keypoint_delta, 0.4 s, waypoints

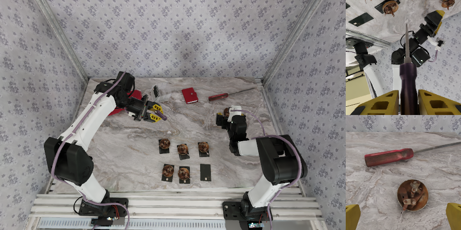R 297 791 516, 8 37 93, 100 -5 -6, 83. L -49 611 395, 86 51 -8, 27 -31 91, 17. Camera 868, 0 84 54, 100 -1 0

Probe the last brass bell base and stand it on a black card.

R507499517517490511524491491 L500500500495505484505495516
